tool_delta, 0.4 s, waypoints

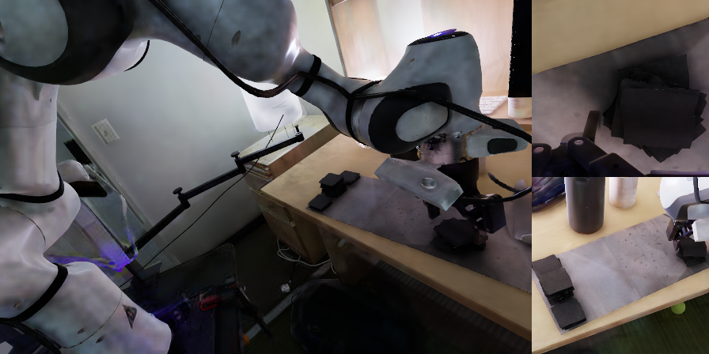R 212 424 391, -1 100 0, -31 0 95, 87. Camera 457, -18 42 89, 92 38 0

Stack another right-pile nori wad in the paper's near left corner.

R503500498500500499501
